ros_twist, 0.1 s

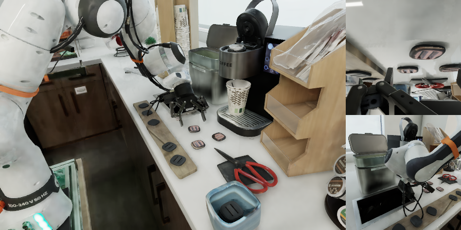R 540 76 33, -13 -76 -63, 98 -18 1, 84. Camera 206 -551 478, 32 81 -49, 91 -42 -9

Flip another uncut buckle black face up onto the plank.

twist: {linear: {x: 0.001, y: 0.002, z: -0.018}, angular: {x: 0.00, y: 0.00, z: 0.00}}
gripper: {position: 0.084}
